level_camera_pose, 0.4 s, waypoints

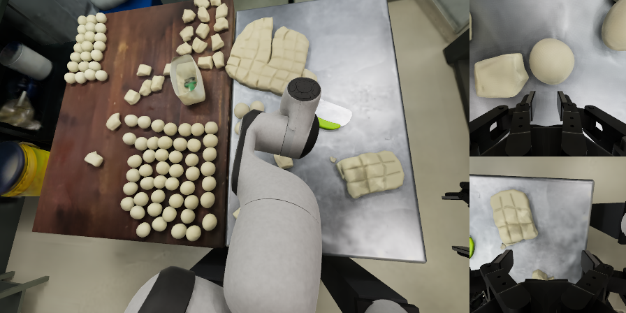R 346 444 -45, -1 100 2, -1 2 -100, 85. L 76 711 221, -2 100 -3, -20 3 98, 28. Camera 763, -17 96 22, 98 17 0
R587611239499600502499502400085 L519678305498600497480503598028

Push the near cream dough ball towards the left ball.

L517684305497600500482500598028
